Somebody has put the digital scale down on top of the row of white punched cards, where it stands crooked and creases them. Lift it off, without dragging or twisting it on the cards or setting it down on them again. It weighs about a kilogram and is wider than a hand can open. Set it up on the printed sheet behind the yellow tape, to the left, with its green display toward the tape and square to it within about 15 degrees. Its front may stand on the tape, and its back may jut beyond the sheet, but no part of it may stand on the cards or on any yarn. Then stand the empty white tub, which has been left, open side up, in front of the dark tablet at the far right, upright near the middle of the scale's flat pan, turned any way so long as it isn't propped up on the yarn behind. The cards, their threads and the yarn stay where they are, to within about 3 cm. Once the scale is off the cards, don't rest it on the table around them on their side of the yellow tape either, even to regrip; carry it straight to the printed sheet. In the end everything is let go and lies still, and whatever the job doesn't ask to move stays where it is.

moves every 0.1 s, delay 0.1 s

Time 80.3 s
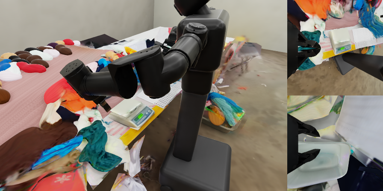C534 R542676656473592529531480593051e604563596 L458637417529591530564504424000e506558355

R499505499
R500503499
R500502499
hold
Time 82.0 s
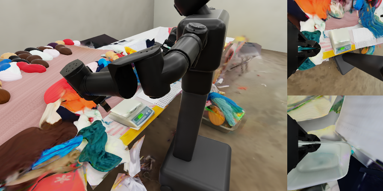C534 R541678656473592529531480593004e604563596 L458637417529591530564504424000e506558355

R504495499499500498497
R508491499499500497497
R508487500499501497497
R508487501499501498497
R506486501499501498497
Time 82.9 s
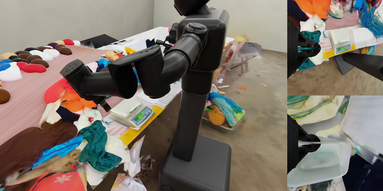C534 R550671655483595526531480593003e608560596 L458637417529591530564504424000e506558355

R507486501499500498497
R502490502
R500488502
R500485501
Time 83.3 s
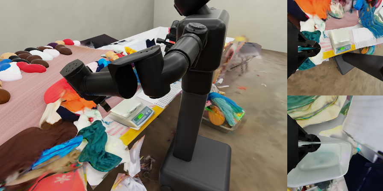C534 R553667654485596525530481593003e611558596 L458637417529591530564504424000e506558355

R500482501501500502497
R499482500
R500482501501500502497
R500482501
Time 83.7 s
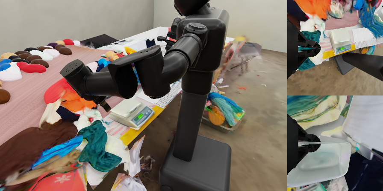C534 R554662654484596525530480593003e615557595 L458637417529591530564504424000e506558355

R500482501502500503497
R500484500501500503497
R500485498501500503497
R500485496502499504497
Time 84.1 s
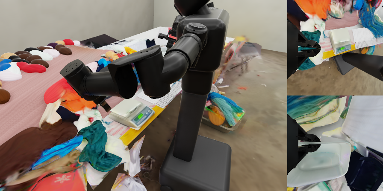C534 R555656653482595526531481593003e620555593 L458637417529591530564504424000e506558355

R501484495502499504497
R501484494502499504497
R499484494502499505497
R500485495502500505497
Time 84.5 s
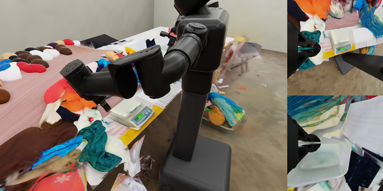C534 R556651649477594527530481593003e626554591 L458637417529591530564504424000e506558355

R500488498502500503497
R498493500
R497496502
R498497503
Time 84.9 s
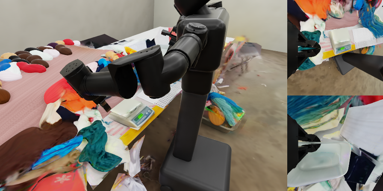C534 R556649648474593528531481593003e630554589 L458637417529591530564504424000e506558355

R498497503
R498497503
R498497503
R499498502
R500498502
R500499501
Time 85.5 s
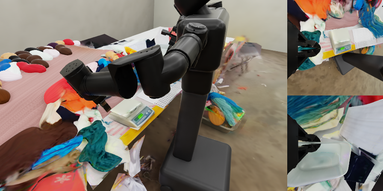C534 R556648648474592528531480593003e630554589 L458637417529591530564504424000e506558355

hold
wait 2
R501500494500498500497
R503499488500496500497
R503499484500495500497
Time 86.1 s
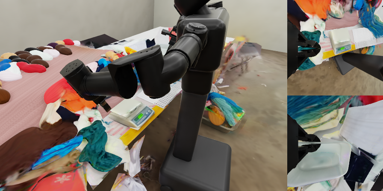C534 R556647647474592528529480593003e631553588 L458637417529591530564504424000e506558355

R502500484500495500497
R502500484499495500497
R502500487499497500497
R502500488500497500497
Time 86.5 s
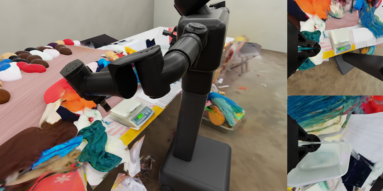C534 R557647641472592526523480595003e635553586 L458637417529591530564504424000e506558355

R502500486500496500497
R503500484500495500497
R503499484500495500497
R503499483500495500497
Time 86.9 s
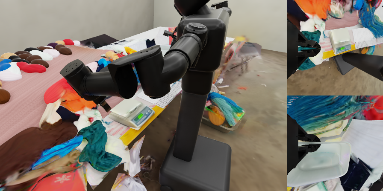C534 R558647636470592525518480596003e638552584 L458637417529591530564504424000e506558355

R502499484500495500497
R502500484499495500497
R502500486499496500497
R503500485500496500497
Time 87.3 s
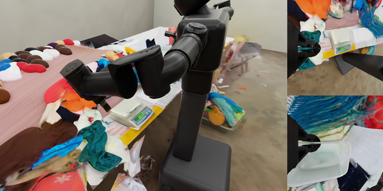C534 R559646630469592523512480597003e642551581 L458637417529591530564504424000e506558355

R503500484500495500497
R503500483499495500497
R503499484500495500497
R503499484500495500497
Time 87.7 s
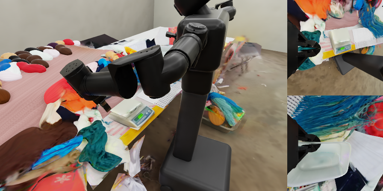C534 R560646625467592521506480598003e645550579 L458637417529591530564504424000e506558355

R503500483499495500497
R503500484500495500497
R503500486500496500497
R503500485499496500497
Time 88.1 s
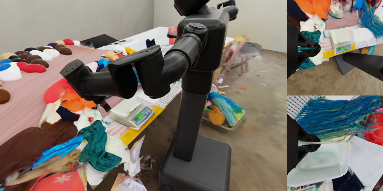C534 R562646619466592519500479598003e648549576 L458637417529591530564504424000e506558355

R503500484499495500497
R503500483500495500497
R503500483500495499497
R504500483499495499497
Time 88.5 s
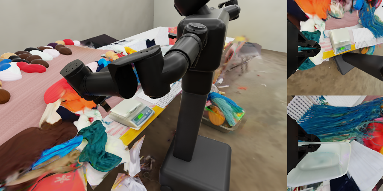C534 R562645613465592517494479598003e650547573 L458637417529591530564504424000e506558355

R504499484499495500497
R504499484500496500497
R503500485500496500497
R503501485500496500497
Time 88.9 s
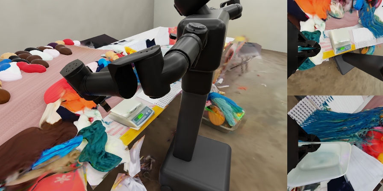C534 R564645608464592515488479597003e652545571 L458637417529591530564504424000e506558355

R504501484499496500497
R504501482499495499497
R504501483499495499497
R504500482499495500497
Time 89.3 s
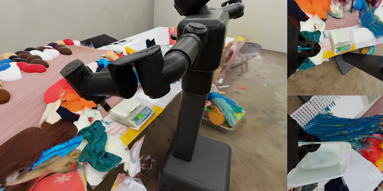C534 R565645602463592513482480596003e654544568 L458637417529591530564504424000e506558355

R504500483500495500497
R505501482499495499497
R504501484499496499498
R503500485500496500497
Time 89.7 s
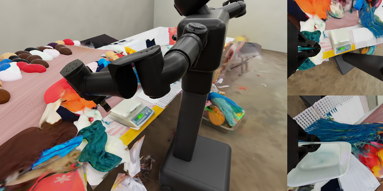C534 R566644596462592510476480595003e655541566 L458637417529591530564504424000e506558355

R502500483500495500497
R503501482499495500498
R503501482499495500497
R503501483499496499498
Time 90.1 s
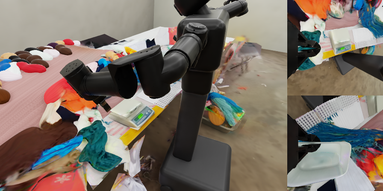C534 R566644591461592508470479593003e656539564 L458637417529591530564504424000e506558355

R503500482499496499497
R503500482499495500497
R503500484499495500497
R500501485499496499497
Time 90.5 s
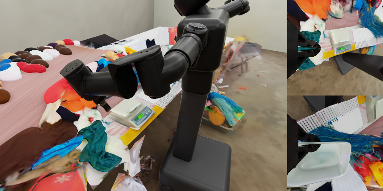C534 R567643585461592506464479591003e657537562 L458637417529591530564504424000e506558355

R497501484500496499497
R495501484500495500497
R494501484499494500498
R495501484499495500497
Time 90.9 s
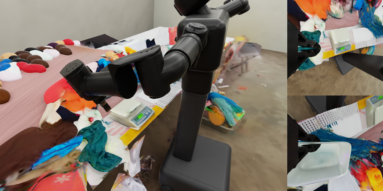C534 R565644579461592503458479589003e656536563 L458637417529591530564504424000e506558355

R495500483499495500498
R495500484500495500498e493495508
R496501486500495499497e493495508
R495501485499495499498
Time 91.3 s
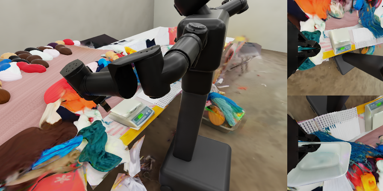C534 R563644574461592501453479586003e654536565 L458637417529591530564504424000e506558355

R493501486499496500497
R492500485500495500498
R493500485500495500498
R492500485500495500497
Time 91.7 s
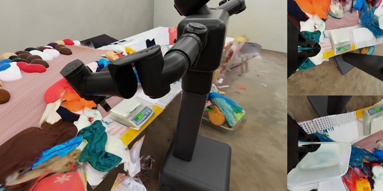C534 R560644569461592498448480583003e652537568 L458637417529591530564504424000e506558355

R493501486500495500498
R492500485500495500497
R494500487500496500498e490500511
R493500486499495500497e489500511
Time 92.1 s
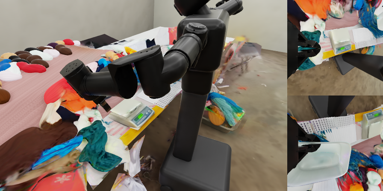C534 R557644564461592496443479579003e649538572 L458637417529591530564504424000e506558355

R493501486499495499498
R493500485500495500498
R492499485500495500498
R492500485500495500498
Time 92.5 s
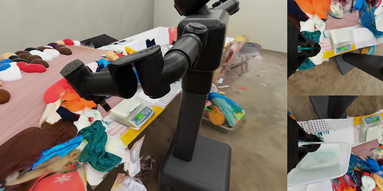C534 R555644559462592493438480576003e646540576 L458637417529591530564504424000e506558355

R491500485500495500497
R492500486499495500497
R492499487499496501498
R493500487500496500498
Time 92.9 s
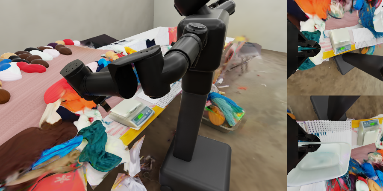C534 R551644554463592491433480572003e641543581 L458637417529591530564504424000e506558355

R493500486500495500498
R491499485500494501498
R492499487500495500498
R492499486500495500498
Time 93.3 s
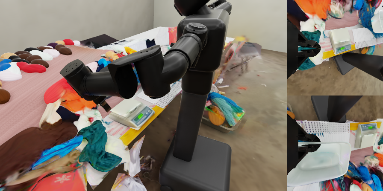C534 R549644549463592488429480567003e636546585 L458637417529591530564504424000e506558355

R491499486500495501498
R492500485500495500498
R493500487500496500497
R492499487500496501498
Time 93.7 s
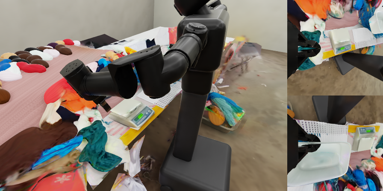C534 R546644543464592486425480563003e630551589 L458637417529591530564504424000e506558355

R493499487500495500497
R492499485499495500497
R492499486499495500497
R492500487500495500498
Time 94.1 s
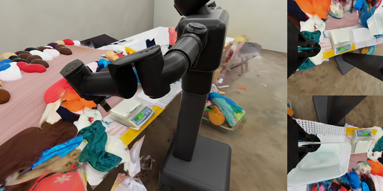C534 R543644538465592484421480558003e622554592 L458637417529591530564504424000e506558355

R492500487500495500498
R491500487500496501498
R492500489500496501498
R493500488500496500498
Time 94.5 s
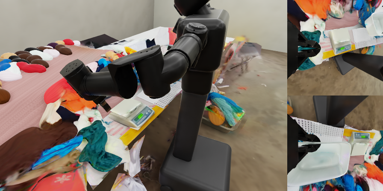C534 R539644533466592481418480553003e614558595 L458637417529591530564504424000e506558355

R493500488500497500498
R491499487500496500498
R492500487500496500497
R491500487500497501497
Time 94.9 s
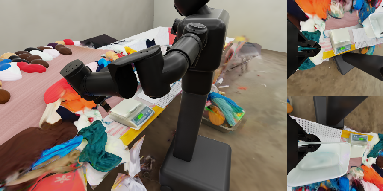C534 R537645528467592480415480549003e605561596 L458637417529591530564504424000e506558355

R492500487500497500497
R493500487500496500497
R493500488500497500497
R493500488500497500497
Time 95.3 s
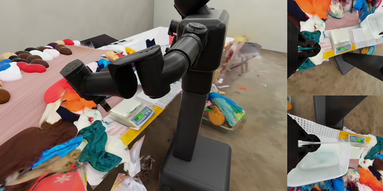C534 R534645523468592478413480545003e596564597 L458637417529591530564504424000e506558355

R492500487500497500497
R493501487500497500497
R492501487500497500497
R493501487500497500497
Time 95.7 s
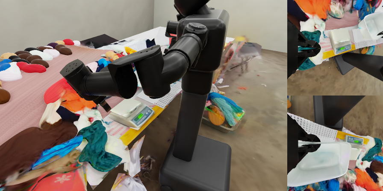C534 R531645518469592477411480541003e586567596 L458637417529591530564504424000e506558355

R493500486e475498496
R494500486500497500497e474495496
R493501489500497500497
R494501488500497500497
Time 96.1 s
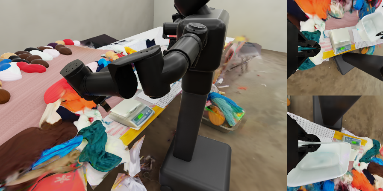C534 R528645513469592476410480538003e577568594 L458637417529591530564504424000e506558355

R494501487500497499497
R493501487500497500497
R492500487500497500497e478493493
R494500486e477490493
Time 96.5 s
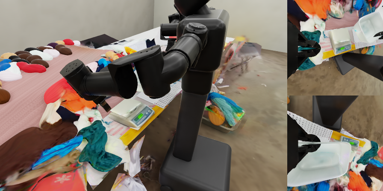C534 R525645508470592475408480535003e569569591 L458637417529591530564504424000e506558355

R492501488501497500497
R493502488500497500497
R494501489500497500497
R495501488500497500497
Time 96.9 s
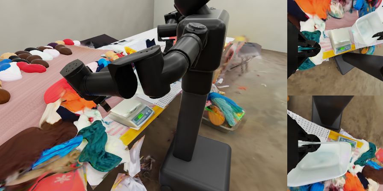C534 R522645503471592474407480531003e561567588 L458637417529591530564504424000e506558355

R495501487e482492491
R494501487500497500497e481490491
R492501488501497500497
R493501487500497499497
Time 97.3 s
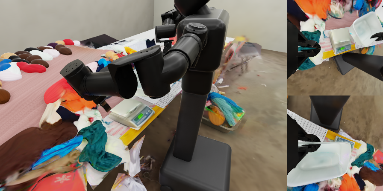C534 R519645498472592473406479528003e555565585 L458637417529591530564504424000e506558355

R494501487500497499497
R492500487500497500497
R494500488
R493501489500497500497e488493492
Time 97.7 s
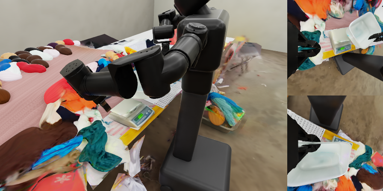C534 R516645493474592472405480524003e549565581 L458637417529591530564504424000e506558355

R492502489499497499497e488492492
R491502489499497499497
R492503489500497499497
R492503488500496499497
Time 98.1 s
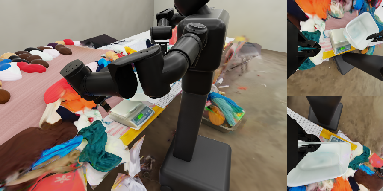C534 R513646488475592470404481520003e545563578 L458637417529591530564504424000e506558355

R492503488499497499497
R492502488499497499497
R494502489500497499497
R492503490499497499497
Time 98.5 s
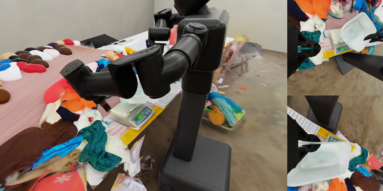C534 R509647484478592468403482516003e541563574 L458637417529591530564504424000e506558355

R491505491499497498497
R491506492499497498497
R491505490499497498497
R491506491499497498497
